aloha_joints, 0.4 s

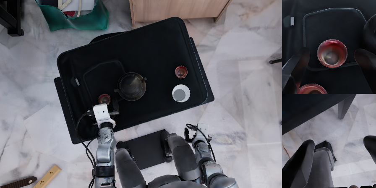R joints -8 -2 -18 78 10 -16 3, 138 -212 529, 44 -16 -88, -41 -91 -4, 69. L joints -20 18 -16 11 -29 29 13, 374 122 743, 81 -13 -57, -10 -99 8, 62. Camera 248 15 1748, 11 -4 -99, -31 -95 0
[-0.350, 0.321, -0.275, 0.197, -0.514, 0.506, 0.231, 0.90, -0.136, -0.035, -0.319, 1.359, 0.177, -0.277, 0.060, 1.00]

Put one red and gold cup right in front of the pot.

[-0.437, 0.276, -0.298, 0.451, -0.462, 0.360, 0.163, 0.86, -0.136, -0.035, -0.319, 1.359, 0.177, -0.277, 0.060, 1.00]
